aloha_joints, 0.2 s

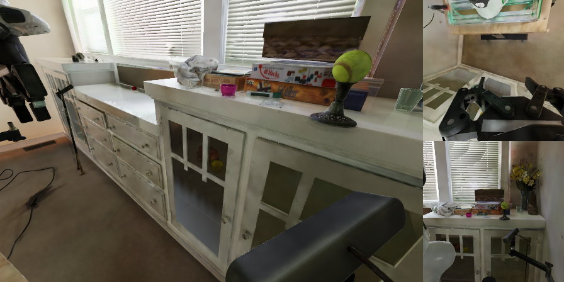R joints 8 -43 23 -152 2 105 24, 270 127 -12, -3 -24 -97, -1 97 -24, 88. Camera 116 -371 136, 81 38 -46, 44 -90 3
[0.138, -0.746, 0.406, -2.655, 0.036, 1.831, 0.416, 1.00]

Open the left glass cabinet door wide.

[0.127, -0.739, 0.387, -2.678, 0.029, 1.877, 0.396, 0.69]
